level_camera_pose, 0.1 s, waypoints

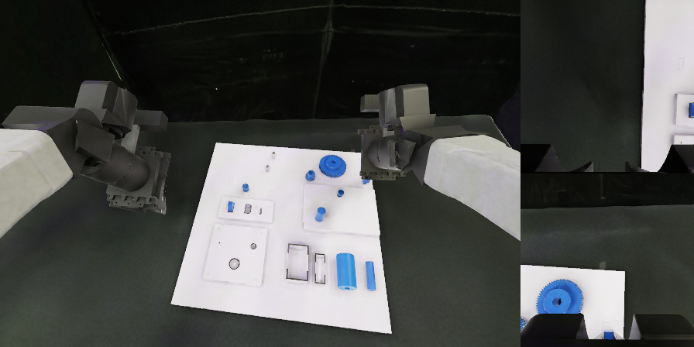R 215 486 326, 7 79 61, 100 -4 -7, 9. L -219 445 227, 3 95 32, 100 0 -9, 35. Camera 533, -3 82 56, 100 4 0
R554622332507579561600496493009 L445611307503595532600500491035

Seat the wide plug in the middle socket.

R546607330507576565600497493000 L446612307503595531600500491035
